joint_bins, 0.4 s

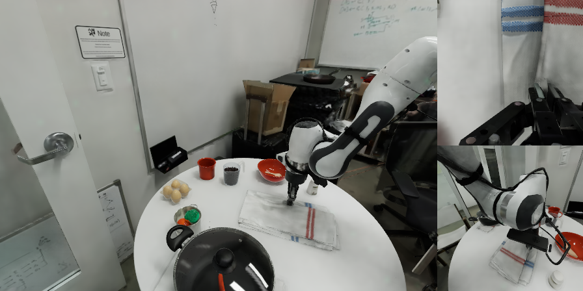R joints -34 74 17 -85 -41 153 -9, 603 -178 25, 0 -1 -100, -30 95 -1, 9. Camera 446 528 617, 53 -72 -45, -80 -60 1

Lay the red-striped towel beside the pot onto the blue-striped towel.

128 130 128 130 128 128 127 0
